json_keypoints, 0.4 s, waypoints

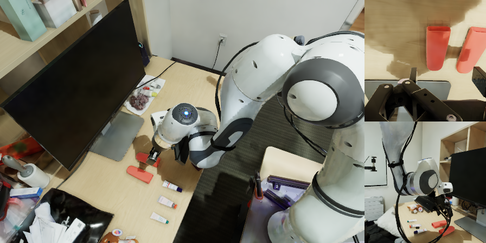R 557 -64 104, 39 3 -92, -9 100 -1, 75. Camera 279 276 921, 23 -52 -82, -91 -40 0
{"arm": {"points": [510.4, -67.7, 214.9, 560.8, -111.7, 104.5, 552.7, -16.9, 104.0]}}

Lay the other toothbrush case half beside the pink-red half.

{"arm": {"points": [490.3, -63.4, 271.3, 526.4, -112.9, 155.6, 517.7, -8.7, 155.5]}}
